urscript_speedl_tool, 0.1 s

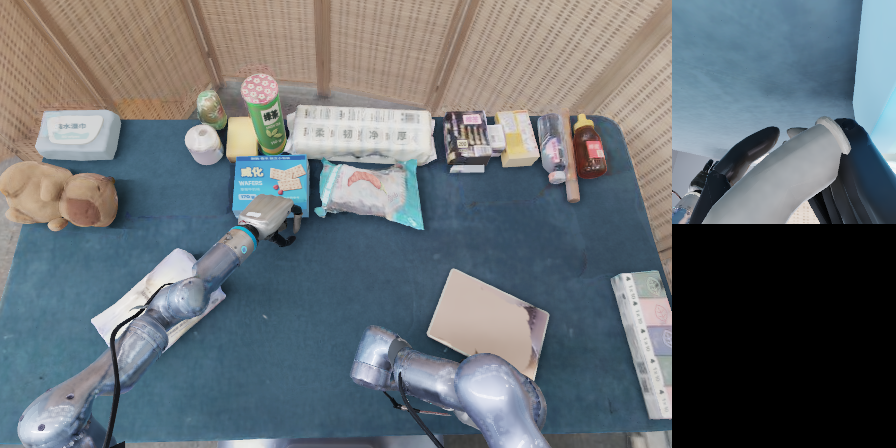R 298 864 17, 31 65 70, 91 1 -42, 92, tips -34 79 129, -50 157 131, -43 84 83, -61 79 76, -72 80 61. L -82 844 296, 64 74 -22, 28 5 96, 6, tips 11 100 107, 34 115 137, 29 76 82, 46 82 73, 59 83 56. Camera 874, 0 93 36, 100 -1 0

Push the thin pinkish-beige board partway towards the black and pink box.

speedl(in_tool([0.017, -0.002, 0.016, 0.00, 0.00, 0.00]), a=5) # right
rq_move(1) # right
set_thumb([0.000, 0.000, 0.000]) # right
set_index([0.000, 0.000, 0.000]) # right
set_middle([0.000, 0.000, 0.000]) # right
set_ring([0.000, 0.000, 0.000]) # right
set_little([0.000, 0.000, 0.000]) # right
speedl(in_tool([-0.048, -0.068, -0.135, 0.20, 0.29, 0.35]), a=5) # left
rq_move(179) # left
set_thumb([0.009, -0.010, 0.024]) # left
set_index([0.001, 0.032, 0.010]) # left
set_middle([0.000, 0.000, 0.000]) # left
set_ring([0.000, 0.000, 0.000]) # left
set_little([0.000, 0.000, 0.000]) # left
